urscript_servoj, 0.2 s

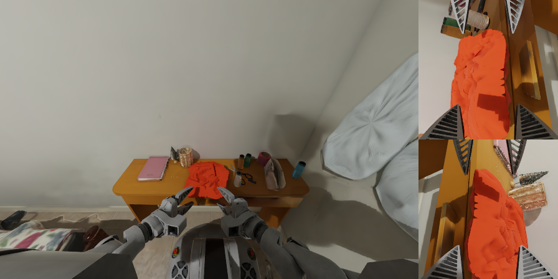R joints -73 -67 -69 -144 -41 -45 -7, 243 -24 64, 77 48 -42, 48 1 88, 71. L joints 119 65 12 -136 39 19 5, 242 121 63, 78 -46 -42, -47 0 -88, 70. Base. Camera -113 23 626, 84 2 -54, 2 -100 0
servoj([-1.2728, -1.1740, -1.2012, -2.5066, -0.7078, -0.7856, -0.1169]) # right
rq_move(104) # right
servoj([2.0788, 1.1427, 0.2139, -2.3811, 0.6806, 0.3315, 0.0896]) # left
rq_move(106) # left
set_base([0.000, 0.000, 0.0000])

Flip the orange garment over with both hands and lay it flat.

servoj([-1.2845, -1.1608, -1.2110, -2.4838, -0.7395, -0.7853, -0.1442]) # right
rq_move(102) # right
servoj([2.0773, 1.1195, 0.2393, -2.3561, 0.7177, 0.3245, 0.1254]) # left
rq_move(103) # left
set_base([0.000, 0.000, 0.0001])
